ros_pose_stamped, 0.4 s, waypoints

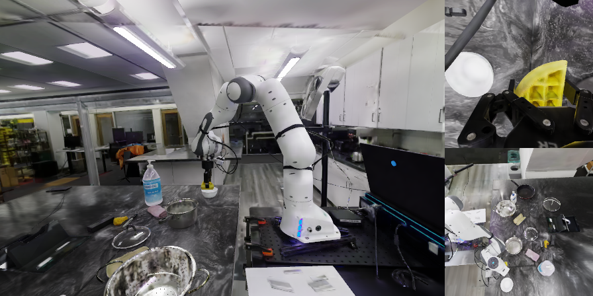R 438 -369 138, 3 -1 -100, -1 100 -1, 73. Camera 225 740 540, 10 -98 -15, -99 -9 -5
pose: {position: {x: 0.4376, y: -0.3691, z: 0.1379}, orientation: {x: -0.003, y: 1.000, z: -0.004, w: 0.016}}
gripper: {position: 0.0734}

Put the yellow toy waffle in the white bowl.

pose: {position: {x: 0.4572, y: -0.4869, z: 0.1024}, orientation: {x: 0.142, y: 0.990, z: 0.002, w: -0.004}}
gripper: {position: 0.0339}
